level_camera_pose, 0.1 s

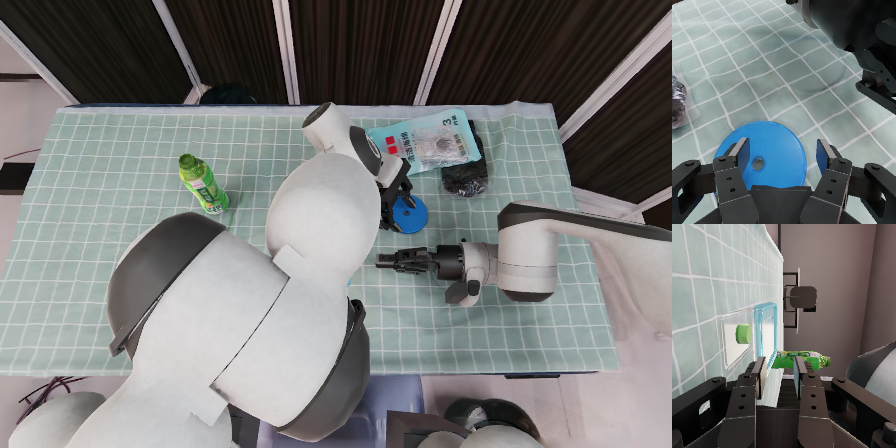R 117 740 210, -99 11 5, -11 -99 1, 26. L 173 775 331, 61 74 -29, -52 9 -85, 60. Camera 831, 2 93 37, 100 -2 0
R529685302401511505489401501026 L543694333561574471448509415060

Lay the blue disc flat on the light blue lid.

L543694332560574470448507415060
